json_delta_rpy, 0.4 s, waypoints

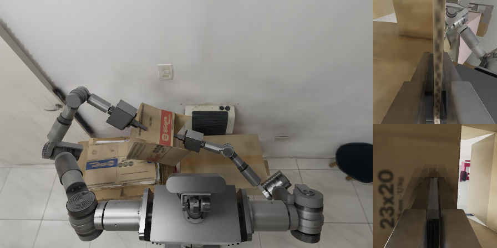R 422 107 428, 30 95 5, 2 5 -100, 0. L 379 232 577, -26 -79 -56, 0 -57 82, 2. Camera -109 17 1438, 51 2 -86, 1 -100 -2

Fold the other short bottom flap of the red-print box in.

{"right": {"position": {"x": -5.2, "y": -34.1, "z": -65.4}, "rotation": {"roll": -0.1, "pitch": 0.0, "yaw": 0.1}}, "left": {"position": {"x": -0.1, "y": 0.0, "z": -0.2}, "rotation": {"roll": -0.1, "pitch": 0.0, "yaw": 0.0}, "grip": 0.00}}
